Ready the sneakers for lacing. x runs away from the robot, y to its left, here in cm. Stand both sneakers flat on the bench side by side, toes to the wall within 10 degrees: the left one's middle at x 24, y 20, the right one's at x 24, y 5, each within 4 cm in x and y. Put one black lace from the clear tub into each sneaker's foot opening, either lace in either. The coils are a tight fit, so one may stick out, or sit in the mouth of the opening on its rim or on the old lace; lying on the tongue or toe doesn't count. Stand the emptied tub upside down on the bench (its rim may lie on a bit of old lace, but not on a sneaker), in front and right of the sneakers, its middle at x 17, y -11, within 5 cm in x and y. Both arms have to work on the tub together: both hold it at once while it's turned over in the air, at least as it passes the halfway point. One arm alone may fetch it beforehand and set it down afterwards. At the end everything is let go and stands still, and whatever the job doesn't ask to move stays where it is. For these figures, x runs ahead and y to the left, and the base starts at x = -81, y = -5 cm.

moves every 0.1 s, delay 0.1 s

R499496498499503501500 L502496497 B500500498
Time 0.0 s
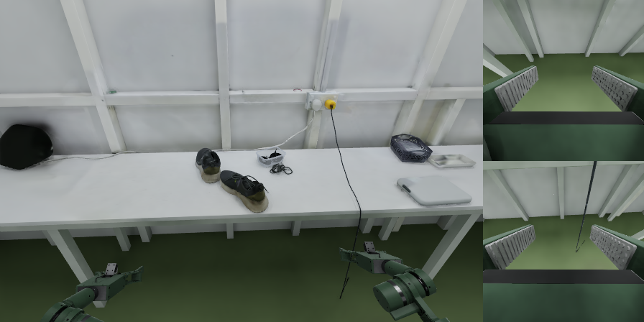C531 R606688394500566575600501499087e611642254 L397696381501565576600497500087e391645239 E500532

R499492495499505502500 L505492495
R496483491499510505500e500499501 L510486489498501499500
R495478487497514507500e495499505 L513480485497501499500
R495474486497514506500 L514477484497501500500
R493473486497516507500 L515477483497502500500
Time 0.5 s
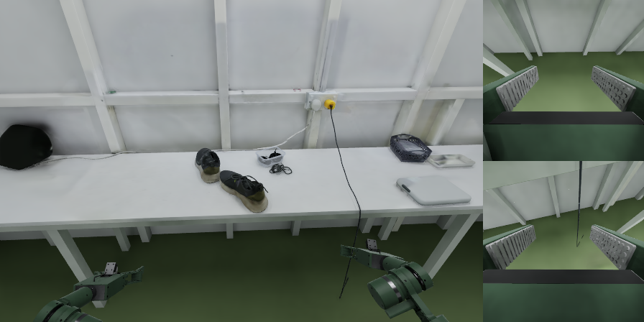C531 R604680389508570571598508481087e608641255 L402689376502567574600497500087e392645238 E500532

R493473486497516508500 L516476483498502499500
R493472486497515508500 L515476483498501499500
R494473486497516507500 L515476483497501499500
R493473486497516507500 L516476483497501499500
R492473488497516508500 L516475486498501499500
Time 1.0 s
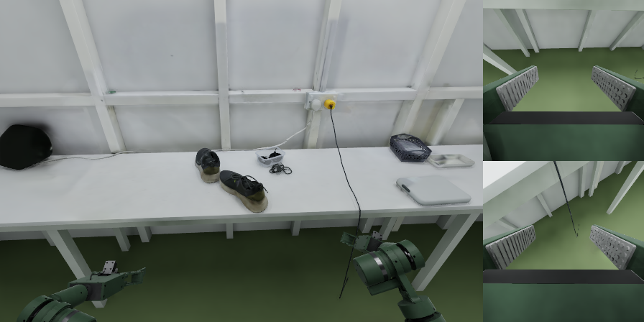C531 R601665379520577561583519448087e592638265 L410675365505572569600495498087e395645238 E500532

R493472490497516508500 L515475488498502499500
R493472494497516507500 L515475492498502499500
R493472497497516507500 L516475495498501499500
R493472499497516507500 L516474497498501499500
R494472499497516507500 L516474497498501499500
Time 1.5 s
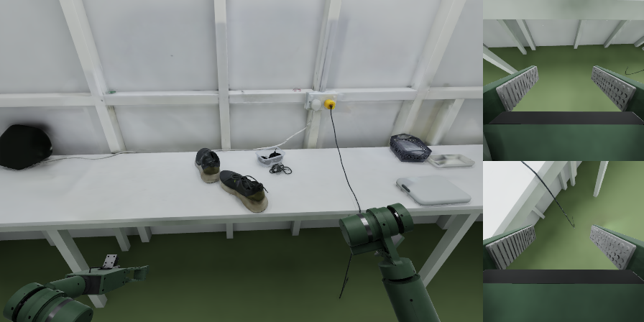C531 R599652375526583549562525426087e582630278 L417664360508575566600494496087e401645245 E500532

R493472499497516508500 L515474497498502500500
R493472499497516508500 L515474498498502499500
R494472499497516507500 L516474498498501499500
R494472499497516507500 L516474497498501499500
R493472499497516507500 L516474497498501499500
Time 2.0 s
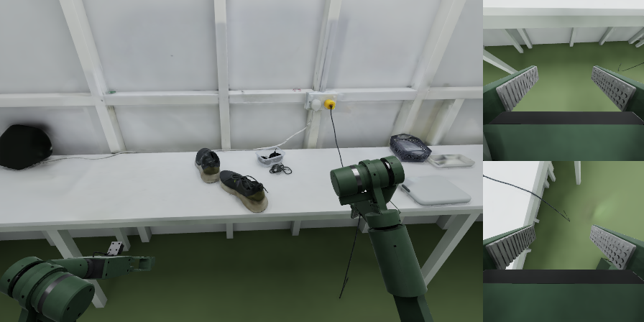C531 R595638374527590535532526409087e575615293 L425651358510578562600493493087e408642259 E500532

R493472498497516507500e502469525 L516474498497501499500
R494472498497516508500e505468524 L516473498497501499500
R496472499497516507500 L515473497498501499500
R494472499497516507500 L515474497498502499500
R493472498497516507500 L516474497e517473505
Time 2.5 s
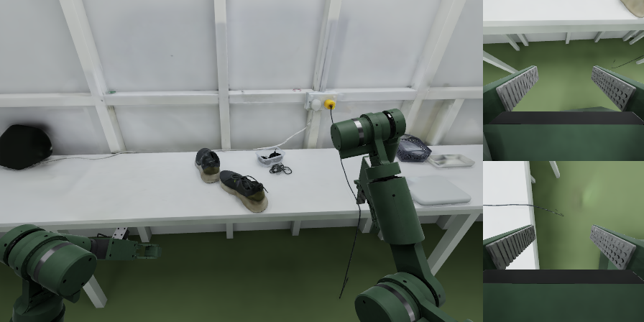C531 R592623373522595521498522403087e576597306 L433638355512581557599491492087e417634273 E500532

R497472496500515507500 L516473496498501499500e517469502
R502482498497509503500 L509484497
R497483498498509504500e522473504 L508483498498501500500
R499485499497508503500e516473503 L506489497
R499482499499508504500 L509483498499500499500
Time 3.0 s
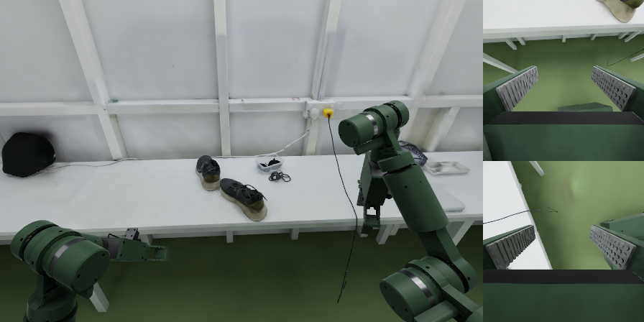C531 R591624376516598514474517405087e592593315 L442639359514583554599490490087e424631277 E500532

R498485499497507503500 L506489497
R496483498498509505500 L509484498498501500500
R498485499497508504500 L506489496
R497483499498509504500e511473501 L509483498499501499500
R498486499497507503500 L506488497
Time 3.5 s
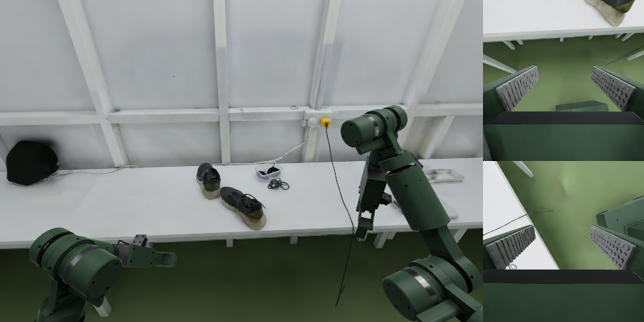C532 R594632371510599508457511411087e599596311 L450648353515585551599489489087e429637269 E500532

R498481499496509504500 L509484497498500500500
R495476496499514506500 L512479495497500500500
R497483500497508504500 L508484498
R497482500495508504500e509473501 L508485498498501499500
R497482498496510504500 L508485496
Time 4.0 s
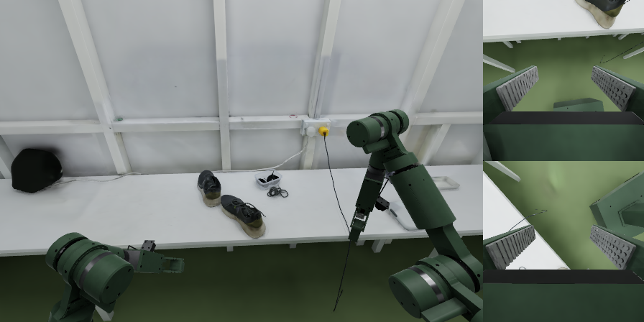C532 R585635369503600503443505418087e595595310 L448651350516586549599488489087e423637264 E500532

R498485500497507503500 L507486498
R499491500498503501500 L503494498
R500496500 L500497499
hold
hold
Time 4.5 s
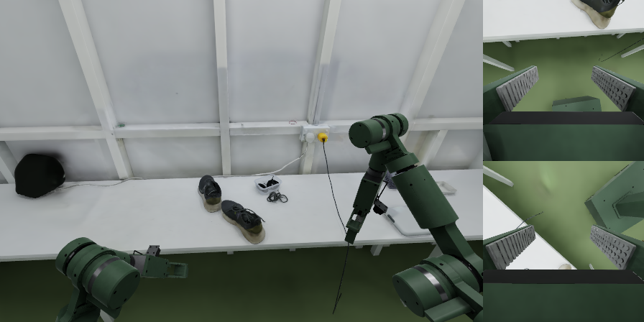C532 R584638368500600500435500424087e596595310 L449655351517586547598487487087e421638264 E500532

hold
B505501500
B510502501
B514503500
B518505500
B519506500
B519506500
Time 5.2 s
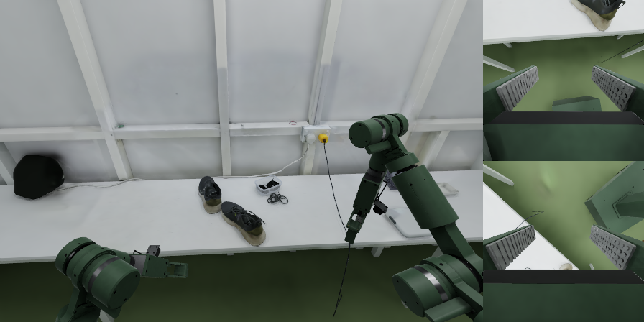C531 R588637371500600500436500423087e601594312 L454654351517586547598487488087e427637265 E500532

B519506500
B519506500
B518506500
B518506500
B518506500
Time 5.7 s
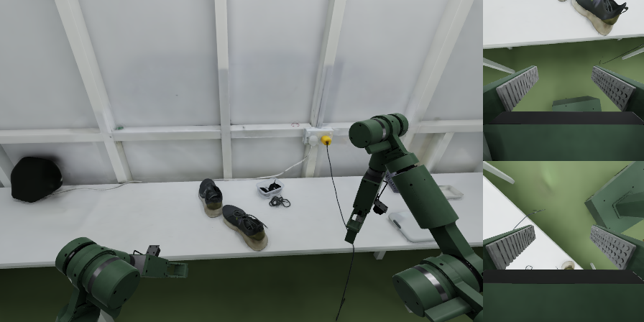C532 R584641370500600500437500423087e597598312 L450658350517586548599487489087e424641263 E500532

B519506500
B519506500
B519506500
B519506500
B519505500
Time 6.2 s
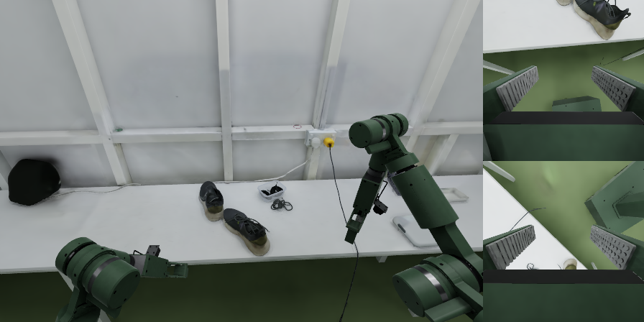C531 R583637367500600500436500423087e595594309 L448654349517586547598487488087e421636262 E500532

B519505500
B519505500
B519506500
B518506500
B518506500
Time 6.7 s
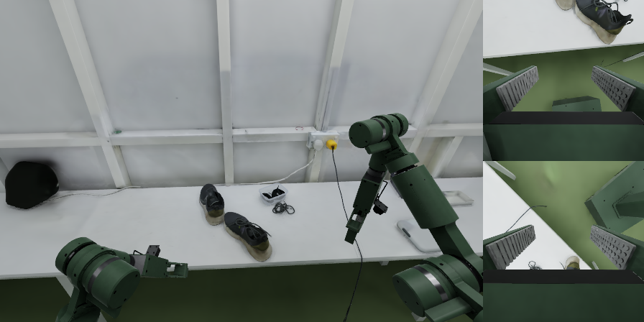C533 R583640369500600500437500423087e596598311 L449657350517586548599487489087e422640263 E500532

B518506500
B519506500
B519506500
B519506500
B519506500
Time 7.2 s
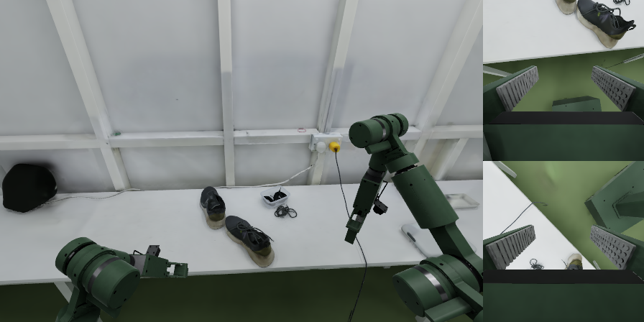C532 R587636370500600500436500423087e600593311 L453653351517586547598487488087e426635264 E500532

B519506500
B519506500
B519506500
B518506500
B518506500
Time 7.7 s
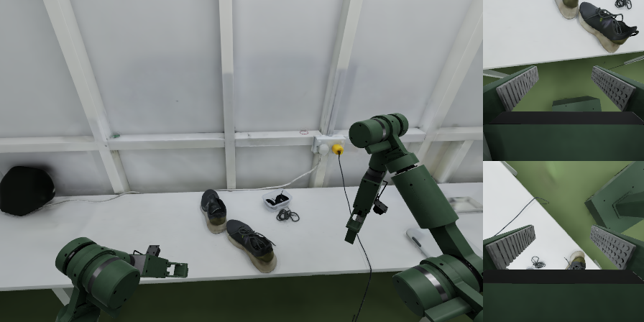C532 R582640370500600500437500423087e595598312 L448657350517586548599487489087e422640263 E500532

B518506500
B519506500
B519506500
B519506500
B519506500
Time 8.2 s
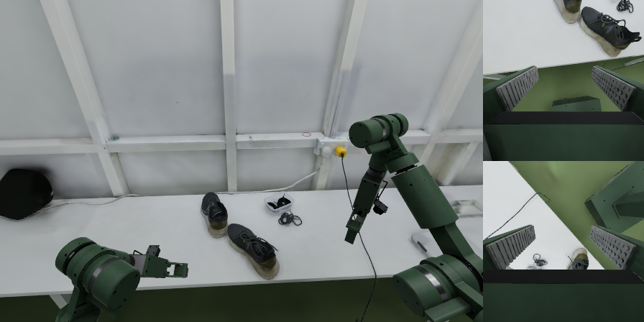C532 R583640367500600500435500424087e594597309 L448657351518586547598487486087e419639264 E500532

B519506500
B519506500
B519506500
B518505500
B518505500
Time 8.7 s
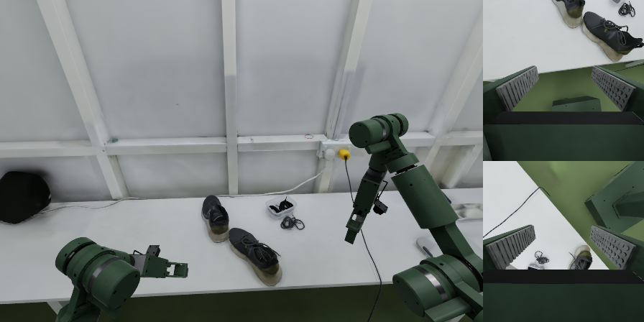C531 R585637372500600500436500423087e598594314 L451654353517586548599487489087e424637266 E500532

B518505500
B519506500
B519506500
B519506500
B519506500
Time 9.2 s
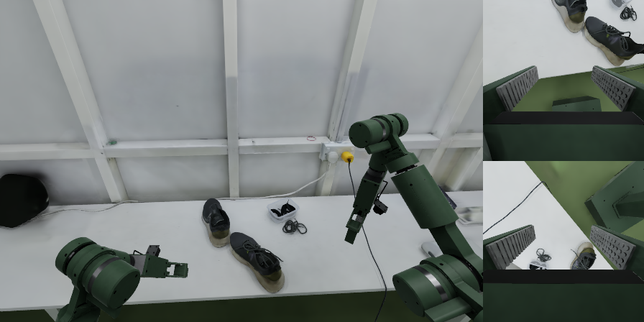C532 R579642370500600500436500423087e592600312 L445660351517586547599487489087e418642264 E500532

B519506500
B519506500
B519506500
B518506500
B518506500
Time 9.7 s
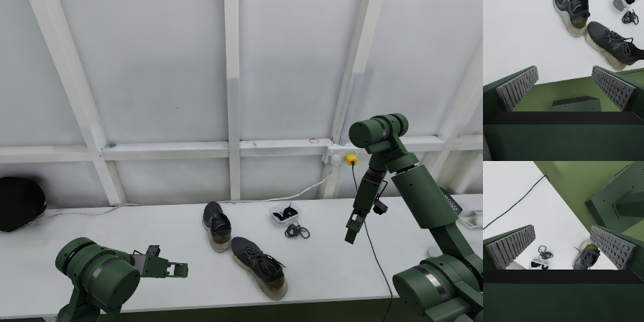C532 R582640371500600500436500423087e595597313 L448657352517586548599487489087e421639265 E500532

B518506500
B519506500
B519506500
B519506500
B519506500
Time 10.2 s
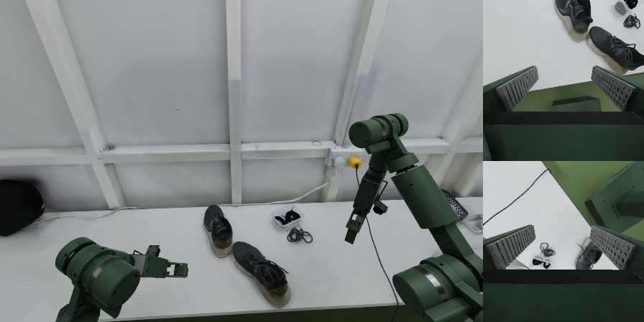C531 R584637371500600500436500423087e597594313 L450654352517586547598487489087e423636265 E500532

B519506500
B519506500
B519506500
B518506500
B518506500
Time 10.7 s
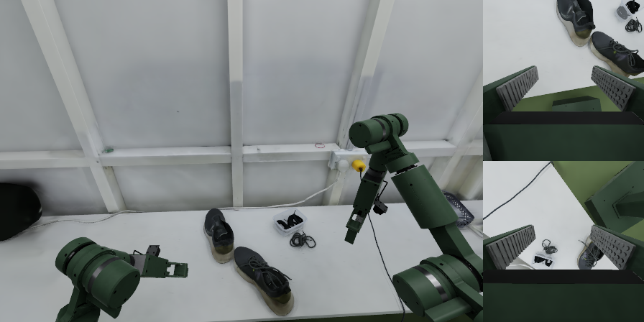C531 R582639370500600500436500423087e594596312 L447656351517586547598487488087e420638264 E500532

B518506500
B519505500
B519505500
B519505500
B519506500
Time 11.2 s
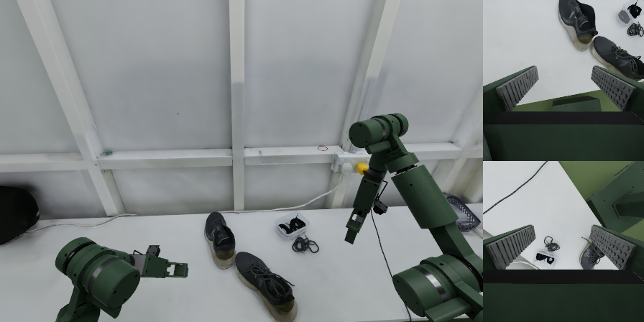C531 R585636370500600500437500422087e598593312 L451653348516586548599487490087e425636261 E500532

B519506500
B519506500
B519506500
B519506500
B518506500
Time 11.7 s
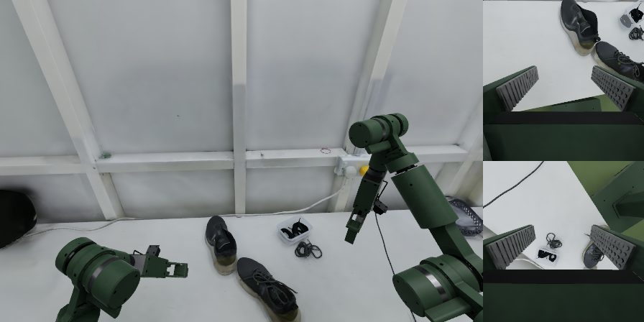C531 R583639372500600500436500423087e596596314 L449656353517586547598487488087e422638266 E500532

B518506500
B518506500
B519506500
B519506500
B519506500
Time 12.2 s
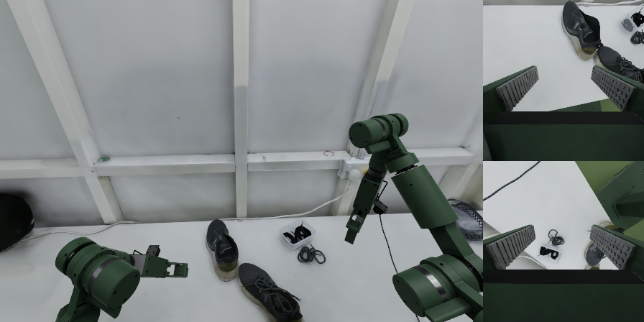C532 R583639369500600500436500423087e595596311 L448656350517586548599487489087e422639263 E500532

B519506500
B519506500
B519506500
B519506500
B518506500
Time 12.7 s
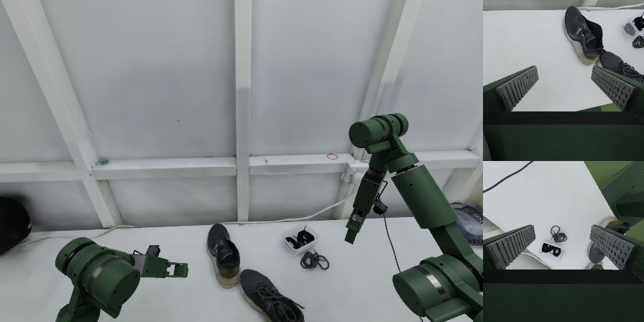C531 R586637370500600500436500423087e598594312 L451654352517586547598487488087e424637265 E500532

B518506500
B518506500
B519505500
B519505500
B519506500
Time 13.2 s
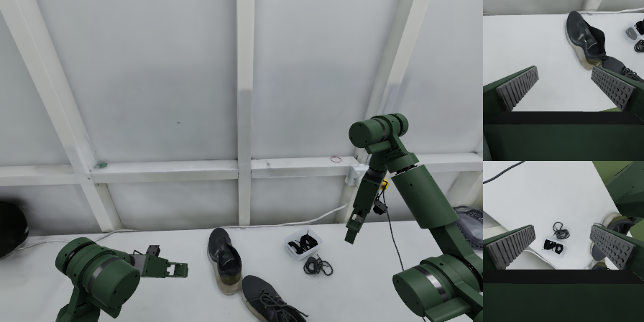C532 R583640370500600500437500423087e596597312 L449657350517586548599487489087e423640263 E500532

B519506500
B519506500
B519506500
B519506500
B518506500
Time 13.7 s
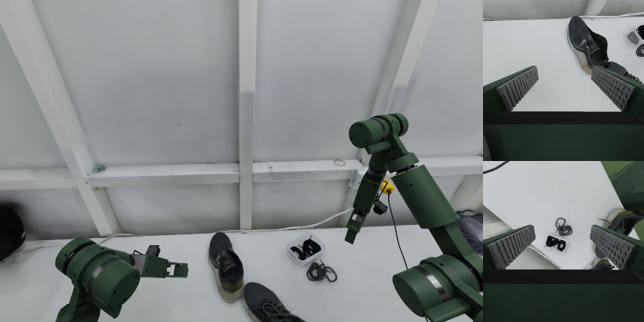C531 R586635367500600500435500424087e597592308 L451652350518586547598487487087e423634263 E500532

B518506500
B518506500
B519506500
B519506500
B519506500
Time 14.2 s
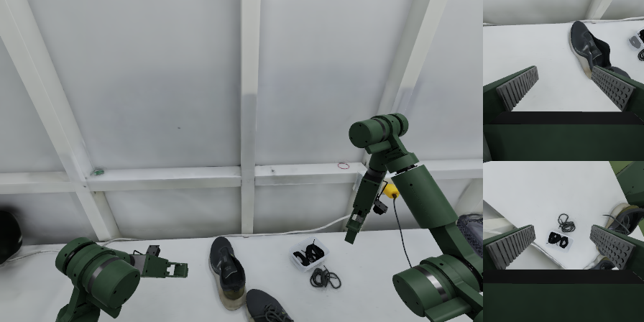C532 R583639370500600500437500423087e596596312 L449656350517586548599487489087e422638263 E500532

B519506500
B519506500
B519505500
B519505500
B518506500
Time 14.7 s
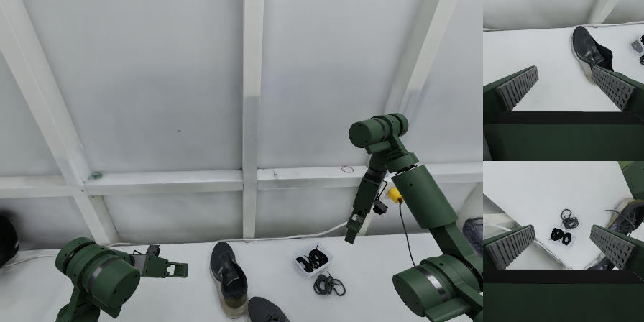C532 R582640369500600500436500423087e594597311 L448657350517586547598487488087e420639264 E500532

B518506500
B518506500
B519506500
B519506500
B519506500
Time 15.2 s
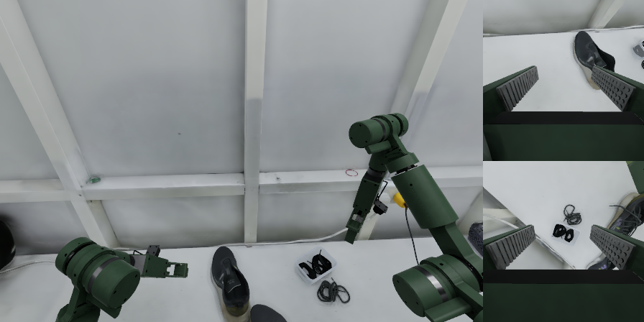C532 R586644368500600500436500423087e598601310 L451661350517586547598487488087e424644263 E500532

B519506500
B519506500
B519506500
B519506500
B518506500
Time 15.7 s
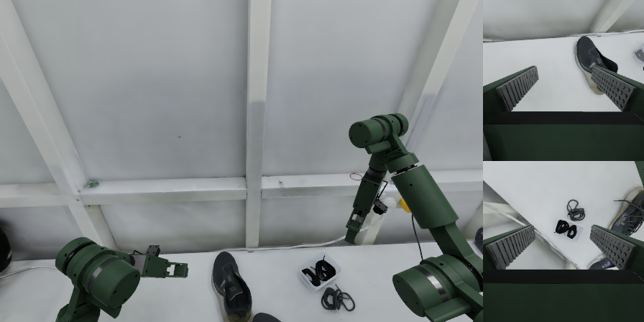C531 R586639369500600500437500423087e599596311 L452656349517586548599487489087e425639262 E500532

B518506500
B513504500
B509503500
B505502500
hold
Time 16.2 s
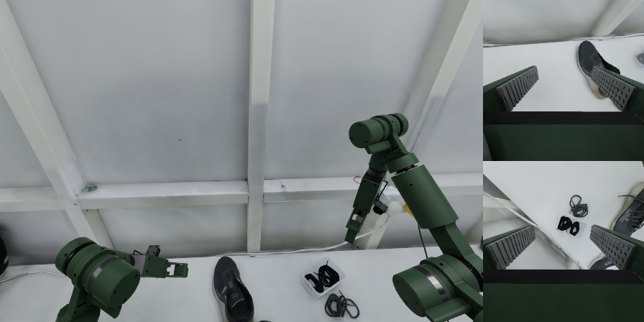C531 R579639370500600500437500422087e592596312 L445656350516586548599487489087e419639263 E500534

hold
E500616
E500616
E500573
E500519
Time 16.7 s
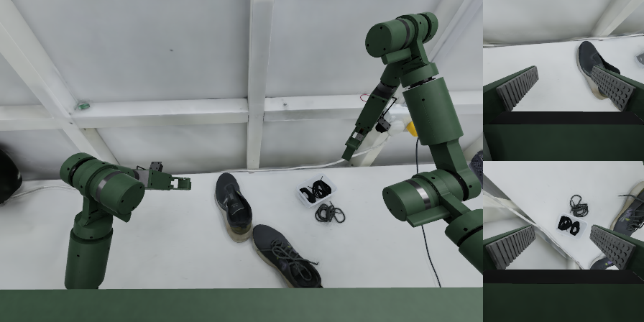C551 R586633367500600500436500423087e599591309 L452651347517586547599487489087e425633261 E500552

hold
hold
L504501500499500500500e501498502
L513502500497500499500e503496506
L524504500496499498500e506494509
L534506498494498498500e508492512
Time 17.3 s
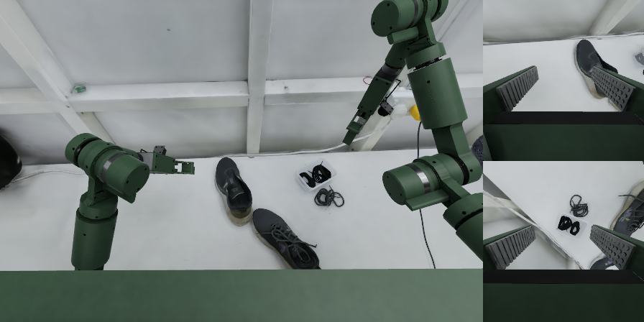C555 R586632367500600500436500423087e599590309 L456651347518588545598486490087e426631263 E500555

L541508496492497498500e510489516
L544509494491495499500e512486519
L544510491490494500500e513484520
L541510489490493502500e514483520
L535511487491492503500e514482519
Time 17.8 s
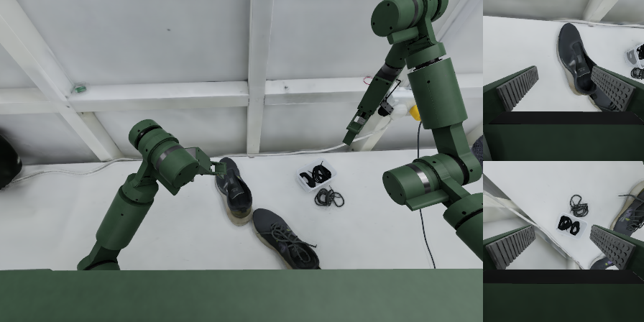C555 R586632367500600500436500423087e599590309 L480657343515595529599484504087e432623272 E500555

L529512486492491505500e513482517
L523511486492490506500e513480517
L516510488493490506500e512481515
L510508490495491506500e510484512
L505506491497492506500e508486509
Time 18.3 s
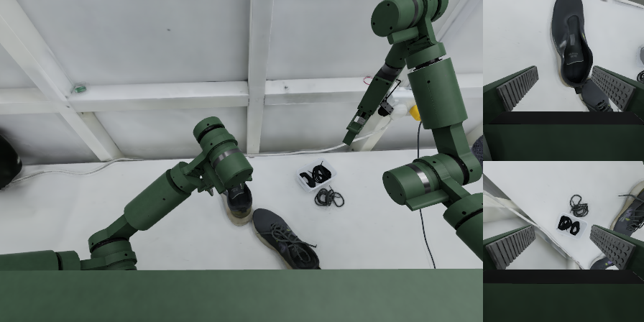C555 R586632367500600500436500423087e599590309 L491663336502598518597494522087e438615280 E500555

L502504494498493504500e506490507
L501502497499496502500e503493504
Le502497502
hold
hold
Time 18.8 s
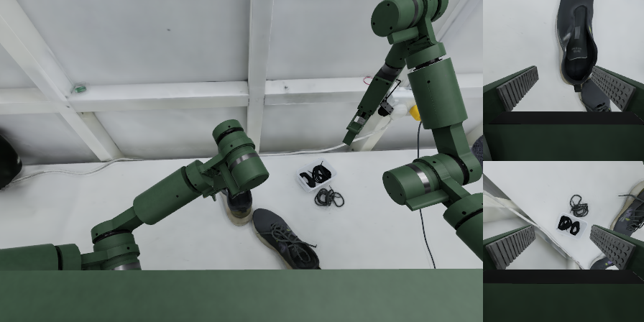C555 R586632367500600500436500423087e599590309 L492665334495599515595500531087e440611282 E500555

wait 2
L500505501500500500460
L499511502500500500460
L498513502500500501467
L499513502500501501487
L499513502500501500505
L499513501500500500505
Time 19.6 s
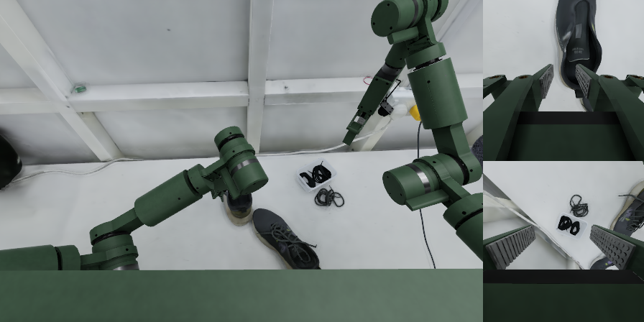C555 R586632367500600500436500423087e599590309 L492671335495599515595500530043e439613282 E500555

L499514501
L499514502
L498513502
L499511501
L499511501
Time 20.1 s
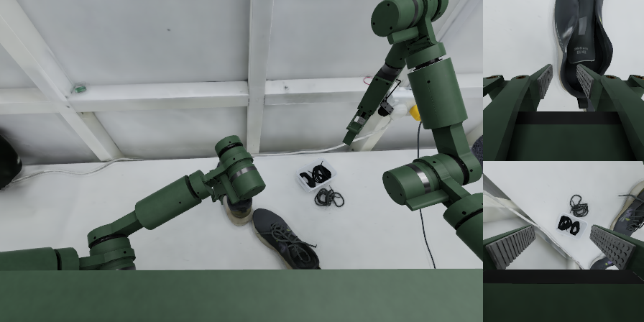C555 R586632367500600500436500423087e599590309 L491678336495599515595500530043e437614281 E500555

L499512502
L499511502
L499507501
L499502500499500500460
L500500500499500500460
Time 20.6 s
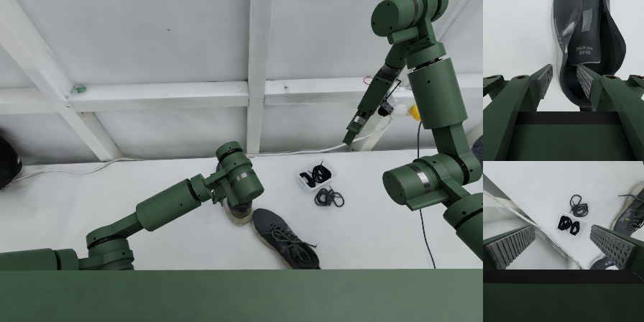C555 R586632367500600500436500423087e599590309 L491683337495599515595500530038e436615281 E500555

L500500500500501500468
L500500500500501500489
L500500500500500500495
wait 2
L500489500
L500479500
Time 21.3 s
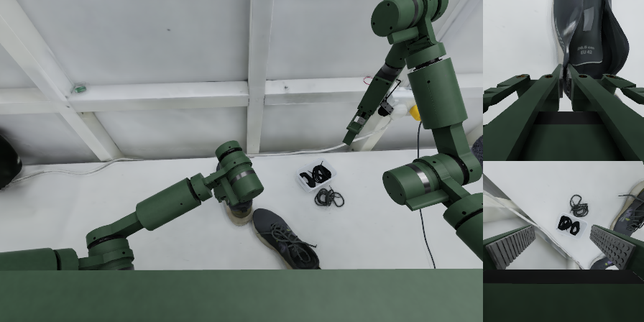C555 R586632367500600500436500423087e599590309 L490681336495599514595501530005e437615281 E500555

L501476501
L501476501
L501486501
L501496501
hold
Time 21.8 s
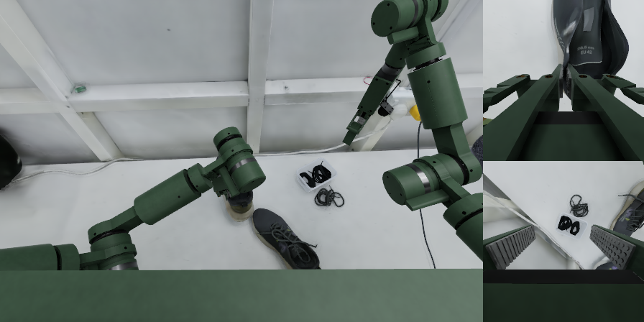C555 R586632367500600500436500423087e599590308 L491673337495599515595500530005e438613283 E500555

hold
L496501499500501500496e496504498
L485504498500504499496e487511496
L471507496499507499496e476520492
L459508493499509500496e469525489
L453508490500511500496e464527485
